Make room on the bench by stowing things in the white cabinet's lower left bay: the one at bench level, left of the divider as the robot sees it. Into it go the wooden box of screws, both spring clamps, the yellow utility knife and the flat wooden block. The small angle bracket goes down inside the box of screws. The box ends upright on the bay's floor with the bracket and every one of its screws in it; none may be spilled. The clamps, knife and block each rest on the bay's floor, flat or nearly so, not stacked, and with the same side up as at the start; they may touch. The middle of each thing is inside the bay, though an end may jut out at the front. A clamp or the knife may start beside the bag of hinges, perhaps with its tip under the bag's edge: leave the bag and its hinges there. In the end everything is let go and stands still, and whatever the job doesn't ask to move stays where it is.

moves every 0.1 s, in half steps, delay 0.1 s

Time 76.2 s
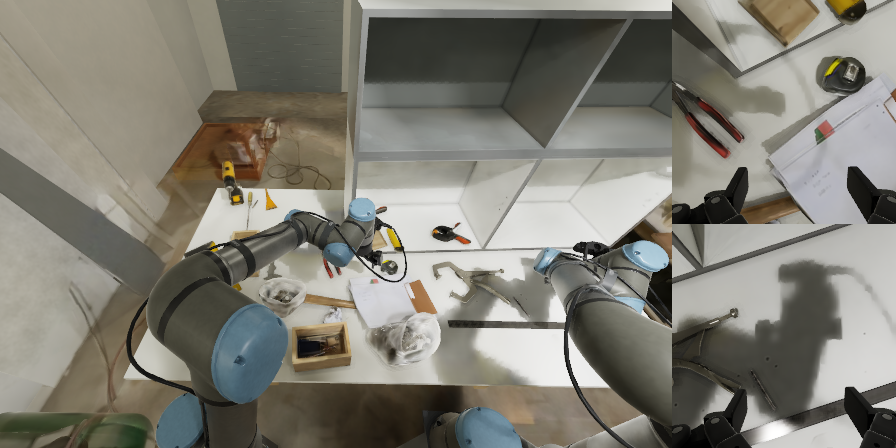C546 R696703376511594532595499470088 L525707403511598515592496460088

L278516625523474483500
L251514608528472486500
L233510590530470487500
L223506561533468491500
L224502532536470496500
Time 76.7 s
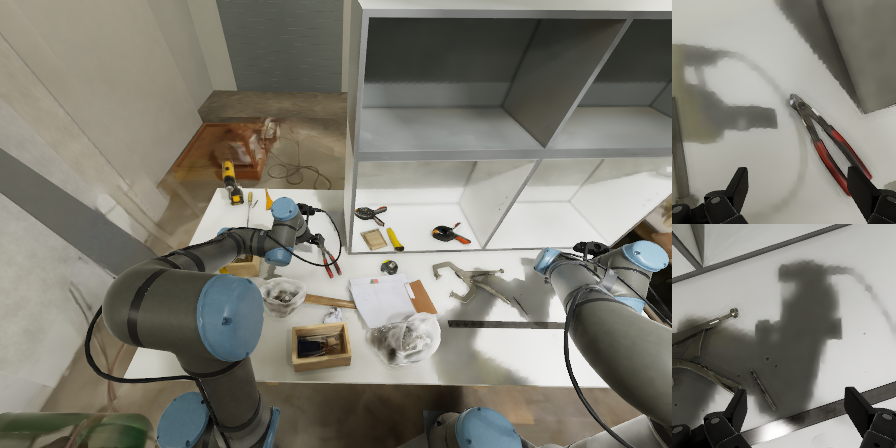C546 R696703376511594532595499470088 L473712428517592537597491479088

L236496503535472500500
L257492478532472505500
L287488461528474508500
L321488451525478511500
L358488451523482509500
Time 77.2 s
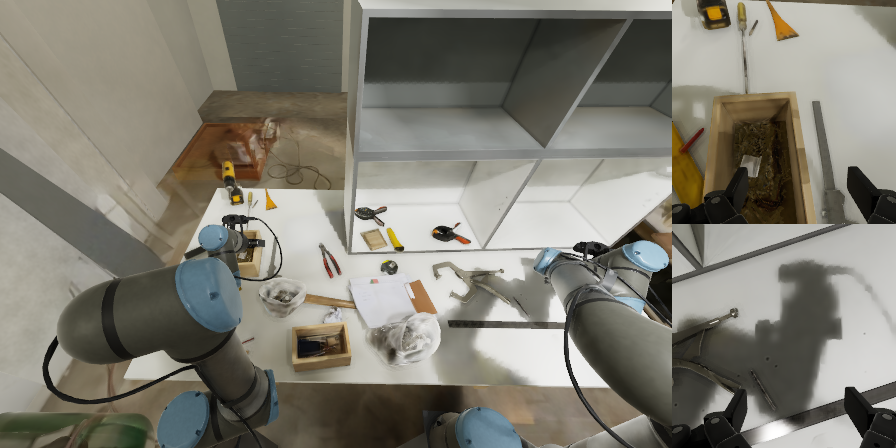C546 R696703376511594532595499470088 L418711426504580561600495499088

L396490457516486509500
L439492473510492506500
L473494488505496503500
L493496497
hold
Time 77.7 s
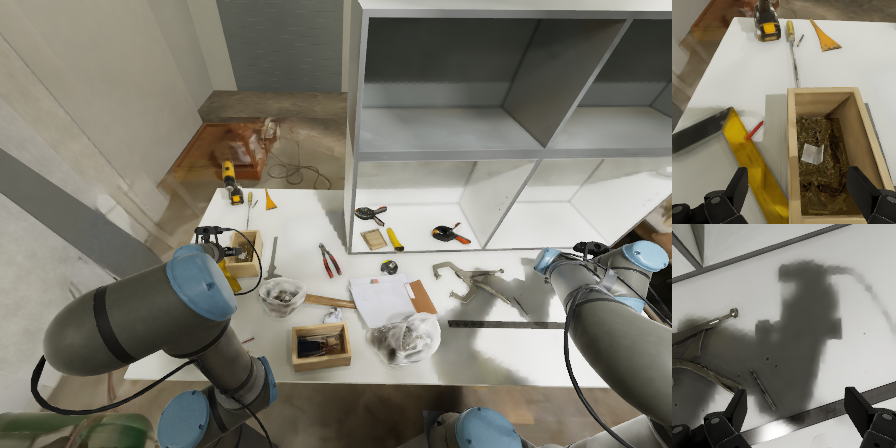C546 R696703376511594532595499470088 L400710419495573568600500507088

hold
hold
L498506509500500500460
L498516517500500500460
L497522525500500500460
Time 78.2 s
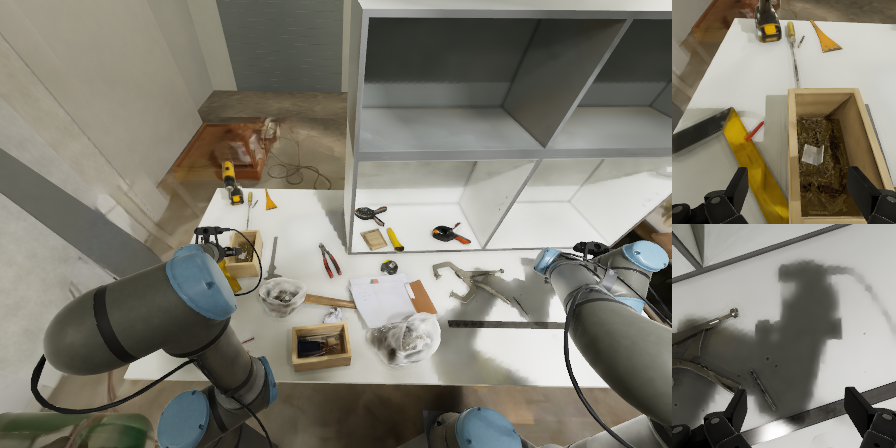C546 R696703376511594532595499470088 L400710420495573568600500508080

L500518518500500500475
L500516518500500502491
L498520519
L497524523
L497524523
